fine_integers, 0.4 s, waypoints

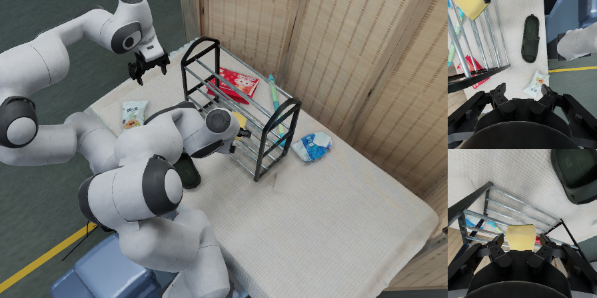R 410 36 212, 45 25 -86, -47 88 1, 85. L 307 348 332, 1 -1 -100, -98 18 -1, 85. Camera -145 -490 1299, 37 38 -85, 72 -70 0
40963,3634,21170,-6332,25331,1940,8472,30702,34821,33180,-20026,24148,-200,8495

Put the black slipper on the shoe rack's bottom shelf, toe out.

31663,2520,28050,-7655,25386,3243,8479,30919,52265,34306,-16350,26874,-18,8494
